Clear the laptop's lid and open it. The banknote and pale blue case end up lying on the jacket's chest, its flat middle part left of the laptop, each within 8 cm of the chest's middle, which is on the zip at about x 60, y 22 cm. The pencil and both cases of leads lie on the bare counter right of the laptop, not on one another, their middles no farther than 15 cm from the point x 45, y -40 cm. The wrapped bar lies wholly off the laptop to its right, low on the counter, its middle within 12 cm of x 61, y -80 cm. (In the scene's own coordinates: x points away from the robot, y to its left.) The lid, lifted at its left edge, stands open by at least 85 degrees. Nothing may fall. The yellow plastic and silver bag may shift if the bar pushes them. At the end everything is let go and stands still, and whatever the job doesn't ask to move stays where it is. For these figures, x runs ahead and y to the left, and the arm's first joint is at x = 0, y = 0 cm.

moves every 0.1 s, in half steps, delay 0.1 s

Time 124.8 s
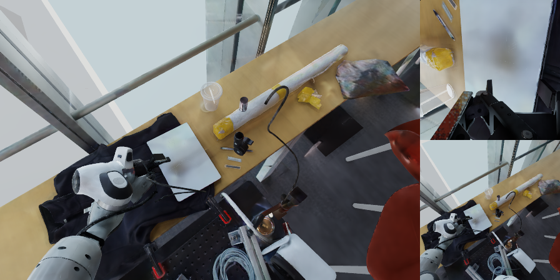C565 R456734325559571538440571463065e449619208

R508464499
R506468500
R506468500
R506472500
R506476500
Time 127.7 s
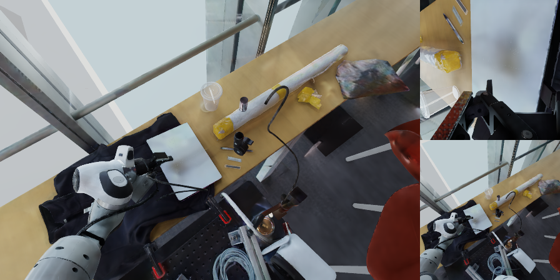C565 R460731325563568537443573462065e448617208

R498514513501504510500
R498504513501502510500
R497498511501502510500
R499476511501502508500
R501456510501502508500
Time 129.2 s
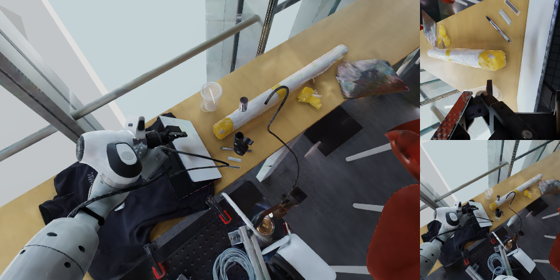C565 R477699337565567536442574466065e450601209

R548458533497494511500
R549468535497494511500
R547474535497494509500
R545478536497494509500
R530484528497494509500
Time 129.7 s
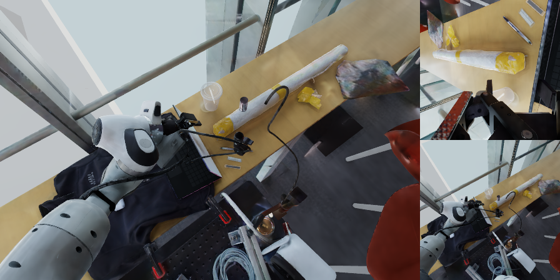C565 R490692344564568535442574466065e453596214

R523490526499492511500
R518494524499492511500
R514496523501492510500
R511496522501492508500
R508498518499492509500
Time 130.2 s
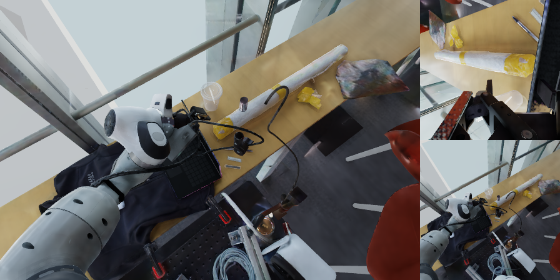C565 R497690348564568535441573465065e454594218

R505498517499494509500
R504498518499494511500
R504498518499494511500
R504498518499494511500e515476520
R499500515499492511500e514476517
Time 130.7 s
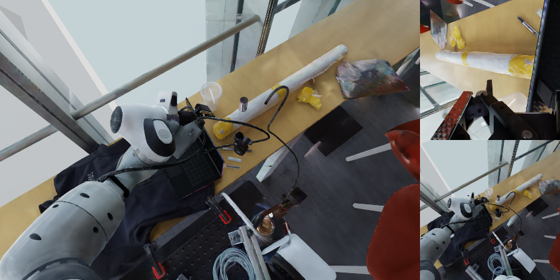C565 R501690350564568535442573465065e455594220

R492500513501494510500
R487502511501494510500
R486502509501494510500
R486502509501494510500
R486502509501494510500
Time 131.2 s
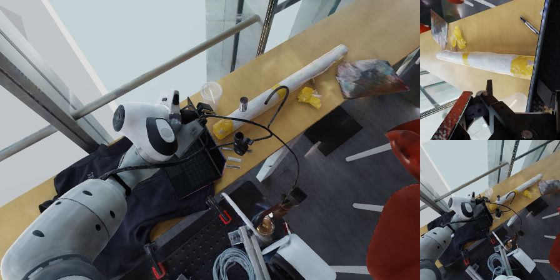C565 R502690351564568535442573464065e455594221

R485502507501496510500
R486504502499498511500
R489506497499498509500
R490510495498498507500
R491510492
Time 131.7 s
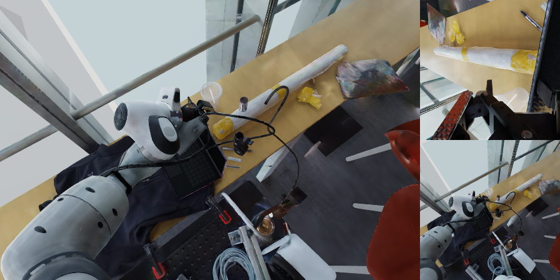C565 R501688353561570537440572464065e456592222

R493510492
R496506495
hold
hold
hold
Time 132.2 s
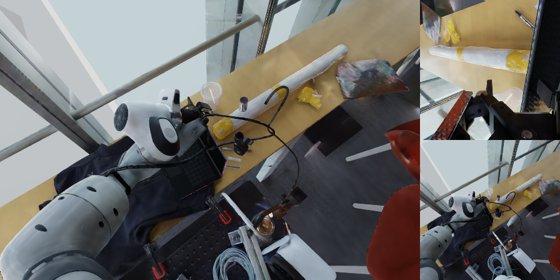C565 R500690351559571537439570463065e457591221

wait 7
R473474481
R444448461
R423442445
R414446429
R424458426498506501500
R450472442498508501500
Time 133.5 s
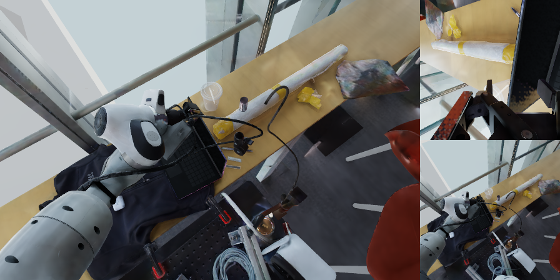C565 R488683346559571539441571462065e455589213

R466478454498508501500
R476480464500508500500
R479480467500508500500
R479480467500508500500
R479482469499508498500
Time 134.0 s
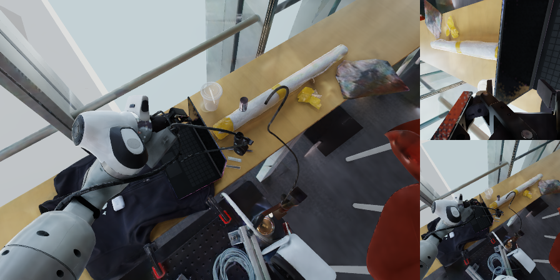C565 R480680340559571539441571461065e454587206

R484482469499508498500
R485484473499508498500
R488482476500508500500
R488482476500508500500
R489482478500508500500
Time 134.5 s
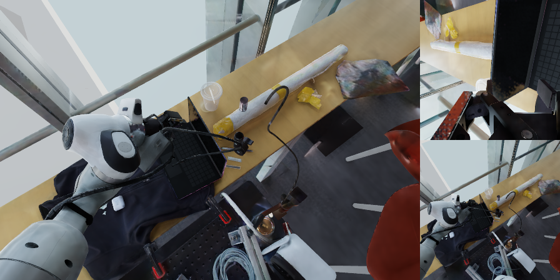C565 R477679337559571539441571461065e454587203

R491484480500508500500
R495486483499508498500
R498488486499508498500
R500488487499508498500
R501488489500508500500
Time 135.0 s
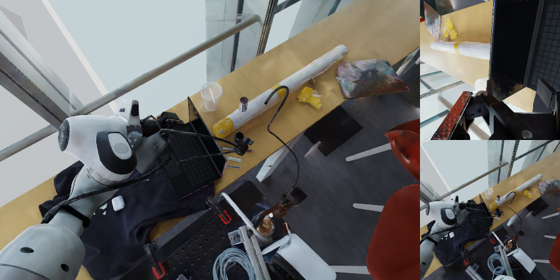C565 R475679336559571539441571461065e454586202

R499488490500506500500
R498488492
R498490494
R499494496
hold
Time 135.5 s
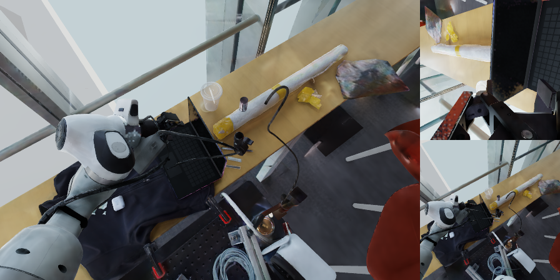C565 R475677334560571537439570463065e455585201

hold
hold
hold
hold
hold
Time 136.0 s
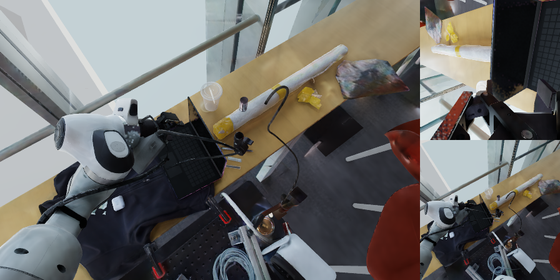C565 R475677334560571537439570463065e455584201

hold
hold
hold
hold
hold
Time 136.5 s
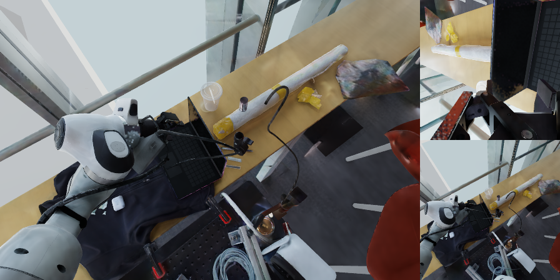C565 R475677334560571537439570463065e455584201

hold
hold
hold
hold
hold
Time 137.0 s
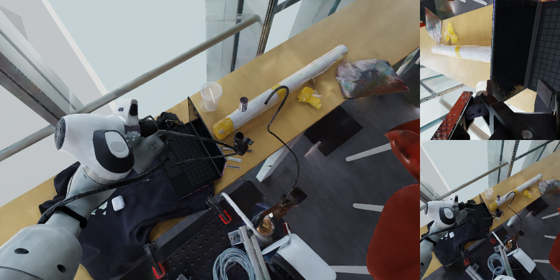C565 R475677334560571537439570463065e455584201

done
